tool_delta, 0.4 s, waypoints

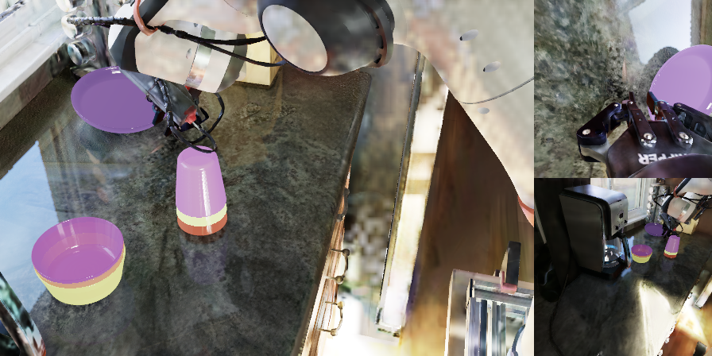R -183 659 994, -36 90 26, -72 -44 53, 26. Camera 883, 0 62 79, 100 0 0

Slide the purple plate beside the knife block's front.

R500497500501500500499
